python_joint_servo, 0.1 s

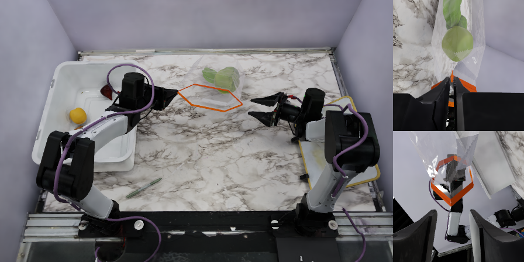R joints -5 103 38 44 -66 100, 360 -165 158, 46 88 -14, -50 13 -86, 43. L joints -17 89 51 9 11 -92, 411 113 175, 76 -43 -49, 49 -12 86, 7. Camera -195 16 970, 50 2 -87, 0 -100 -2
right.servo_j([-0.082, 1.802, 0.672, 0.777, -1.144, 1.753])
right.gripper.move(0.043)
left.servo_j([-0.300, 1.561, 0.890, 0.154, 0.196, -1.604])
left.gripper.move(0.007)

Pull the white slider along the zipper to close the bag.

right.servo_j([0.020, 1.854, 0.718, 0.846, -1.036, 1.823])
right.gripper.move(0.044)
left.gripper.move(0.000)
